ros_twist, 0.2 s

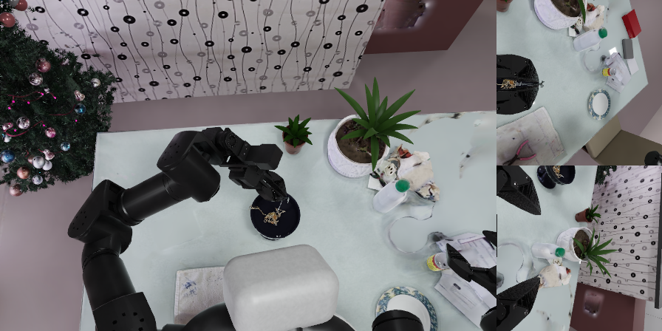R 263 -454 370, 76 29 -59, 34 -94 -2, 92. L 360 -36 330, -23 -63 -75, -94 35 0, 5. Camera 57 34 1291, 37 2 -93, 4 -100 0

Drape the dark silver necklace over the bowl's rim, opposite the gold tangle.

right_twist: {linear: {x: 0.000, y: 0.000, z: 0.000}, angular: {x: 0.00, y: 0.00, z: 0.00}}
right_gripper: {position: 0.092}
left_twist: {linear: {x: 0.005, y: -0.002, z: -0.042}, angular: {x: 0.00, y: 0.00, z: 0.00}}
left_gripper: {position: 0.001}
